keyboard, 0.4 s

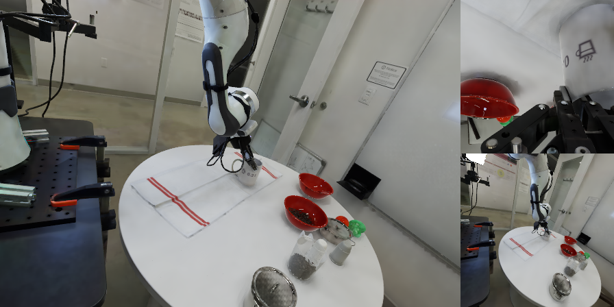R 219 397 779, 68 73 4, -5 -1 100, 9. Camera 494, 13 42 90, 96 -28 0

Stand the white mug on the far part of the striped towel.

> x9
